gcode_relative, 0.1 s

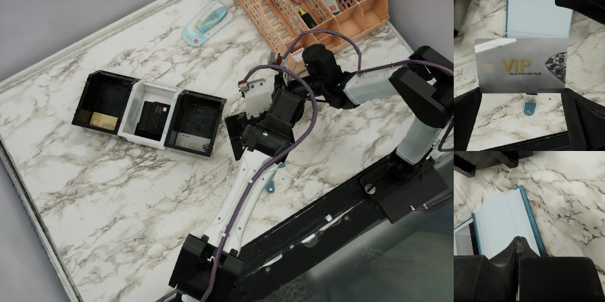R 318 -97 33, 37 84 -40, 67 -54 -51, 0. L 239 -12 137, 46 -15 -88, -26 -96 3, 84. Camera 49 195 1062, 22 -14 -97, -53 -85 0

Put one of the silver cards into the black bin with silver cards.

T1 G91 G1 X-1.8 Y-0.6 Z1.9 A-0.1 B0.3 C0.0 S0.0
T2 G91 G1 X9.2 Y5.3 Z0.9 A0.0 B0.8 C3.9 S78.4
